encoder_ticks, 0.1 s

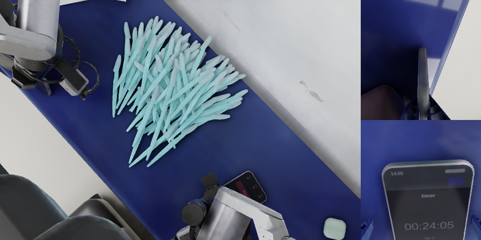R joints -84 -37 107 -114 -52 62 -145, 262 -82 15, 7 -1 -100, 22 98 0, 102. L joints -27 92 -59 -120 -108 -70 -57, 150 412 67, -26 11 -96, -94 -25 23, 9. Camera 199 -1 1021, 12 13 -98, 73 -68 0
1093,1629,3270,745,1457,2757,397,102,1736,3092,1382,681,821,1256,1399,9

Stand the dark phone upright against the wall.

1091,1639,3269,758,1453,2758,389,103,1736,3092,1382,681,821,1256,1399,0
